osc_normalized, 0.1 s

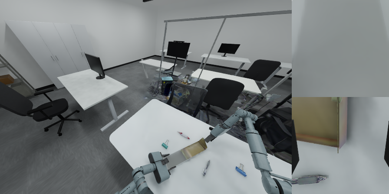R 526 -525 95, -15 34 -93, 34 -87 -37, 57. L 397 -188 25, 30 -78 -55, -94 -35 0, 75. Base. Camera 212 1 797, 79 0 -62, 0 -100 0

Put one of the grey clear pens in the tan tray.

[-0.020, -0.107, -0.038, -0.071, -0.024, -0.026, -0.27, -0.006, 0.001, -0.004, 0.008, 0.003, -0.003, 0.24, 0.001, 0.000, 0.003]
